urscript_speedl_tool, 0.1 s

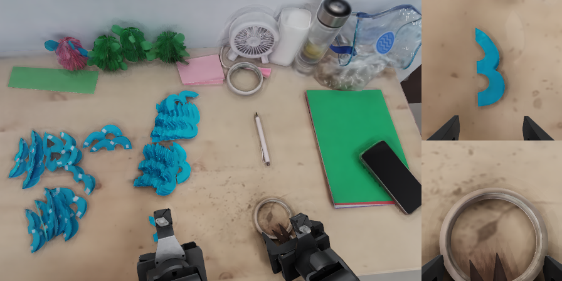R 170 648 55, -31 70 65, 91 1 42, 75. L -62 585 3, -22 92 34, 96 13 25, 48. Camera 666, 3 93 37, 100 -3 0

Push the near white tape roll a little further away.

speedl(in_tool([0.010, 0.003, 0.005, 0.00, 0.00, 0.00]), a=5) # right
rq_move(63) # right
speedl(in_tool([0.000, 0.000, 0.000, 0.00, 0.00, 0.00]), a=5) # left
rq_move(132) # left
